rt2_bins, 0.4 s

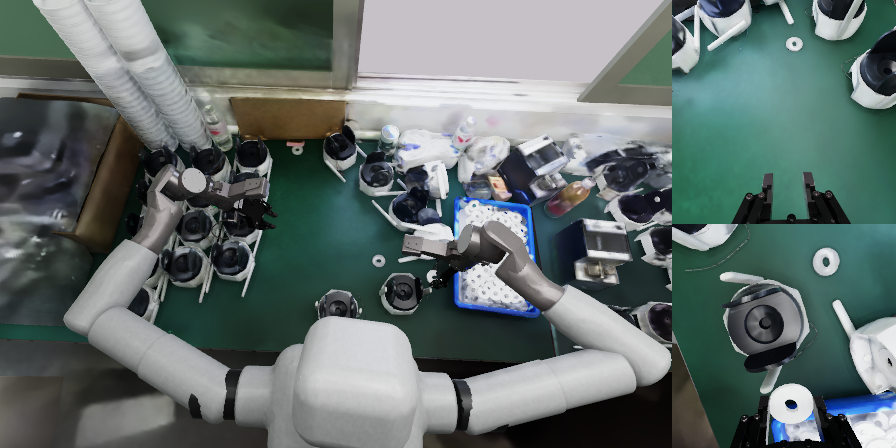R 306 -249 179, -2 12 -99, 97 -26 -5, 40. L 439 214 205, -2 -67 -74, -100 3 0, 28. Camera 30 34 1145, 40 0 -92, 4 -100 2

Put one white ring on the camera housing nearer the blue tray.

0 111 176 126 111 145 177 148 128 128 128 128 128 128 149
